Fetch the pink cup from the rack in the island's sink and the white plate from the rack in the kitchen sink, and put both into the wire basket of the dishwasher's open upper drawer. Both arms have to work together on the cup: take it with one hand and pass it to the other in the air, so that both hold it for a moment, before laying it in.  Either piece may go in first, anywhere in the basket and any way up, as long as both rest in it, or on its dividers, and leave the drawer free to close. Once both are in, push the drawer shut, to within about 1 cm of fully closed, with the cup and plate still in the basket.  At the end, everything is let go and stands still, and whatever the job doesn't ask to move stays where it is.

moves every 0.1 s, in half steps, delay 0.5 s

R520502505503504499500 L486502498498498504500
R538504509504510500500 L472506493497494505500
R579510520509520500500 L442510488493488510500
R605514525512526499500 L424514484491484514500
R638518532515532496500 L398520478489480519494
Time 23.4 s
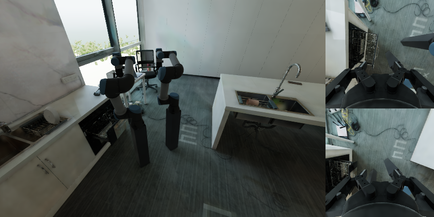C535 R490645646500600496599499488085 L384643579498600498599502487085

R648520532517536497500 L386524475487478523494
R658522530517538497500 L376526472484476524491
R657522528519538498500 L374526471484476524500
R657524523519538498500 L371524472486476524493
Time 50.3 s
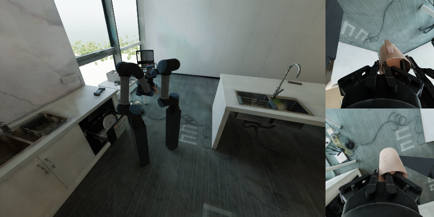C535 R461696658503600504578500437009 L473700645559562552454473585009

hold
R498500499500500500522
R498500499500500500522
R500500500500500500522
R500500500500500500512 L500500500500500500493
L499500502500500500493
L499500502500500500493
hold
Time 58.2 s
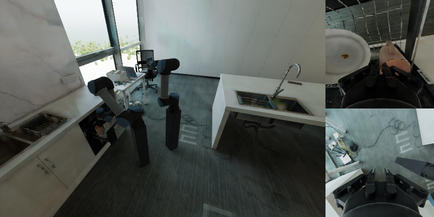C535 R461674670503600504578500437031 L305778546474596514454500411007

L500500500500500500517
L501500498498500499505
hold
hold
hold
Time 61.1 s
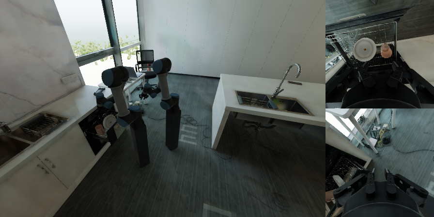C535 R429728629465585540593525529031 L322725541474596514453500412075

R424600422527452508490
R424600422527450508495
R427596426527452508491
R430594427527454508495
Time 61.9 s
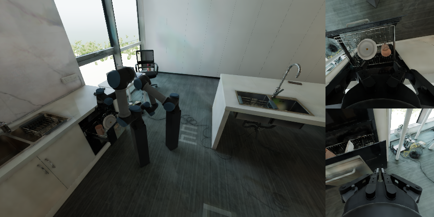C535 R402765601432566533553513584009 L325716540474596514453500412084

R487516485504492502500
R494508493
hold
hold
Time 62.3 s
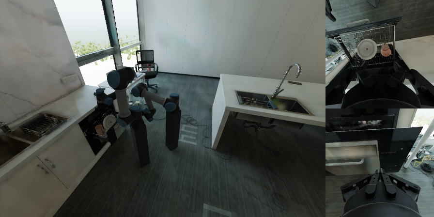C535 R391779590423559524532503595002 L325716540474596514453500412084

hold
R489500499
R479500503
R463500507
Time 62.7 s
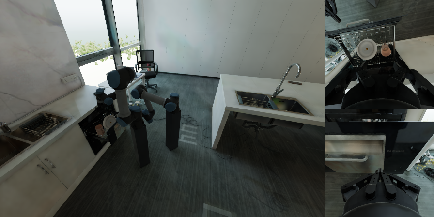C535 R389782588421557522527500596002 L325715540474596514453500412084

R455498510502500501498
R455496510
R462494511
R466494511
R464494510
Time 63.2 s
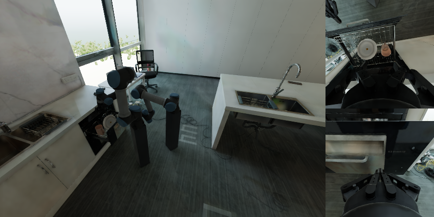C535 R387783588421558522527500596002 L325716540474596514453500412084

R456494513
R448492515
R433492519
R423492523
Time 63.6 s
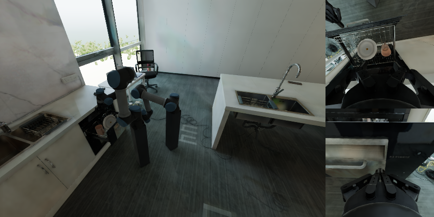C535 R380783590421558522527500596002 L325716540474596514453500412084

R409492528
R407492529
R404492530
R404492530
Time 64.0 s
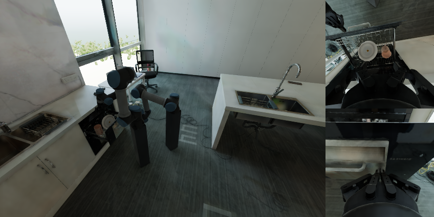C535 R373783592421558522527500596002 L325716540474596514453500412084

R404494530
R404496530
R404498530
R406498531
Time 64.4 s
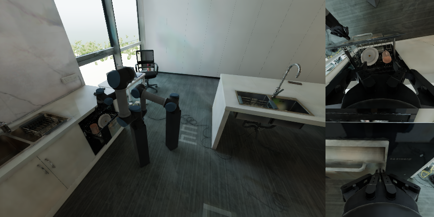C535 R357783597421558522527500596002 L325716540474596514453500412084

R407498529
R409500530
R411500529
R417500527
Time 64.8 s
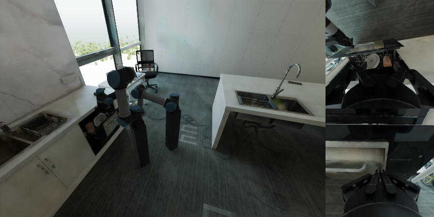C535 R340783602421557522527500596002 L325716540474596514453500412084

R430500522
R440500518
R458502513
R468502511
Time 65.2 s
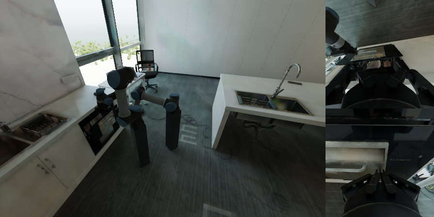C535 R323782608421557522527500596002 L325716540474596514453500412084

R484502506
R492500503
hold
hold
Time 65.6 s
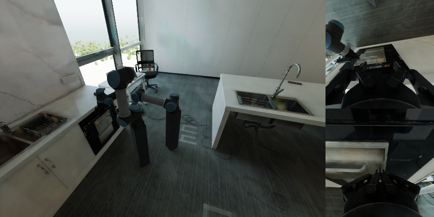C535 R310782612421557522527500596002 L325716540474596514453500412084

R495500502
R492502503
R489502504
R492502503
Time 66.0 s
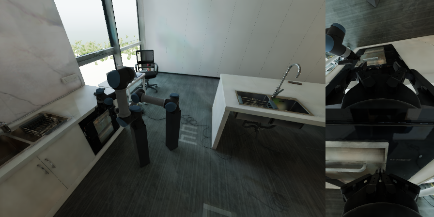C535 R307782613421557522527500596002 L325716540474596514453500412084

R492500503
R494500504
R494500504
R495502502
R495502502
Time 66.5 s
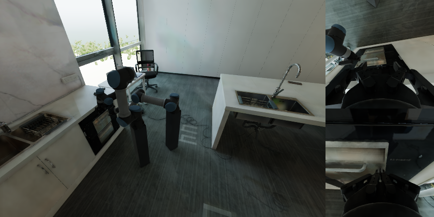C535 R306782613421557522527500596002 L325716540474596514453500412084

R494502504
R495502502
R495502502
R496502503
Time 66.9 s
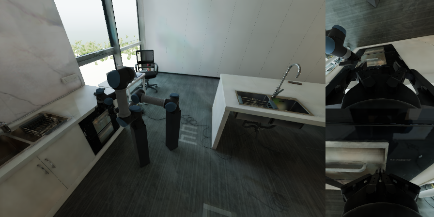C535 R305782613421557522527500596002 L325716540474596514453500412084

R496502503
R495502502
R495502502
R496502503
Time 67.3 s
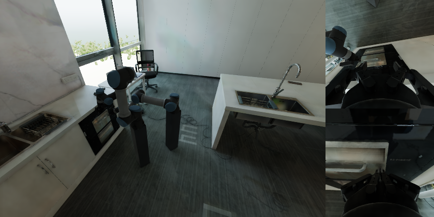C535 R304782614421557522527500596002 L325716540474596514453500412084

R497502501
R497502501
hold
hold
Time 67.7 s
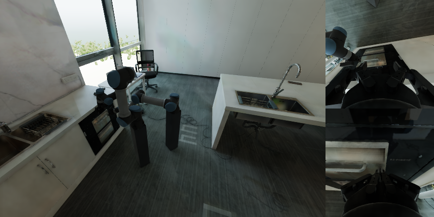C535 R303782614421557522527500596002 L325716540474596514453500412084

hold
hold
R512500499
R524498496
